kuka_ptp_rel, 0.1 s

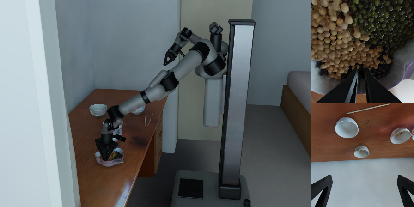R joints 51 82 116 -136 28 -66 -91, 272 -240 370, 55 7 -83, -1 100 8, 89. L joints -52 36 -58 -38 -45 -35 -45, 501 393 33, 9 10 -99, -80 60 -1, 10. Camera 70 1790 845, 12 -93 -34, -99 -13 0

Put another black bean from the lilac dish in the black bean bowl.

L: PTP_REL {A1 0.14, A2 -0.46, A3 1.01, A4 0.71, A5 -1.13, A6 -0.83, A7 -0.10}
L: GRIP(3.5)
